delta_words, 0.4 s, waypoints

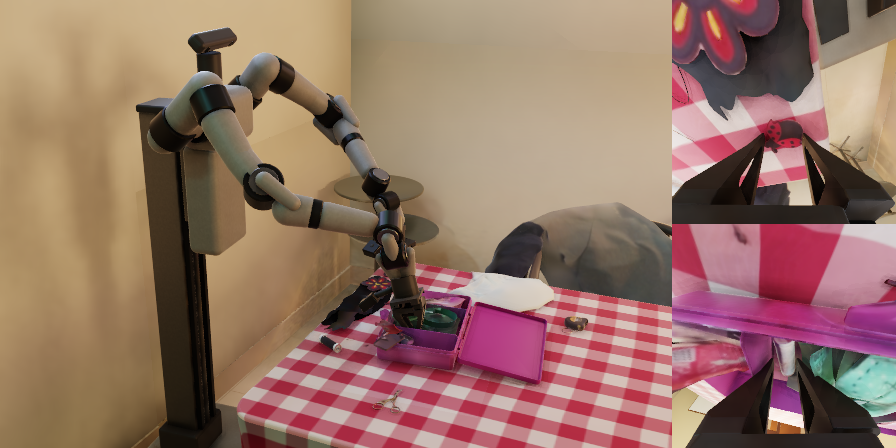R 178 810 1508, 23 95 -23, 22 18 96, 27. L 156 825 1892, 1 100 0, -74 0 67, 46. Camera 837, 0 34 94, 100 0 0

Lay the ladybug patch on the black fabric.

R down 8 away 1 tipaway 1 tipleft 1 close 1 L left 2 down 2 ccw 1 close 6
